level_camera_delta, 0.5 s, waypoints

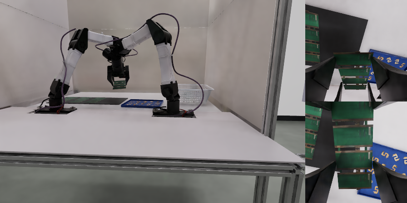R -212 97 1161, -5 67 74, 99 -5 12, 79. L -228 80 1275, 1 94 35, 99 -6 14, 79. Camera 226, 0 18 98, 100 0 0

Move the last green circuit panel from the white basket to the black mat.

R500500500500501500515 L501500500500500501459
